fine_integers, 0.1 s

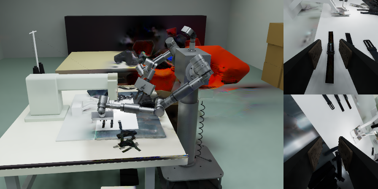R 350 -55 127, 47 13 -87, 76 -55 33, 30. L 616 100 42, 2 -80 -59, -100 -2 0, 34. Camera 504 1777 839, -9 -93 -34, -99 10 0
34997,-5458,12724,25601,14231,7517,3016,61636,10043,4200,16811,-16448,8520,3410

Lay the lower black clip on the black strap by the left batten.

34995,-5447,12725,25608,14222,7523,2971,61638,10332,5285,16808,-16465,8469,3426
